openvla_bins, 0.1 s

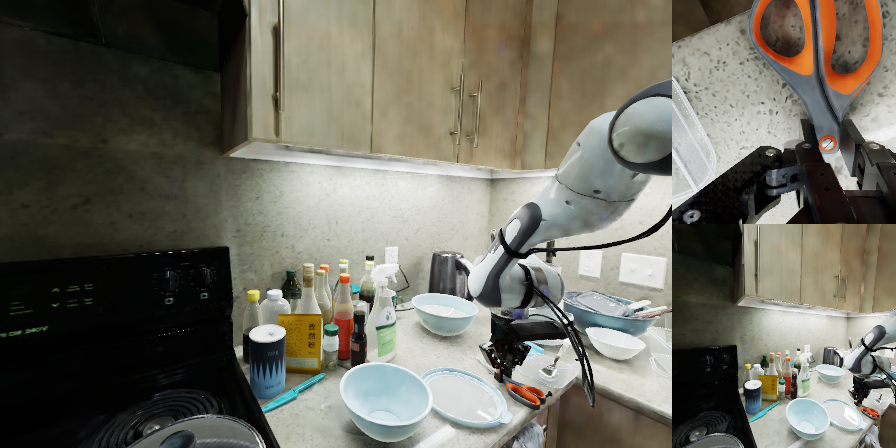R 435 395 730, -1 100 9, -98 0 -18, 22. Camera 469, 2 -100 -9

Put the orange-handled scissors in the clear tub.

128 117 127 128 128 128 0
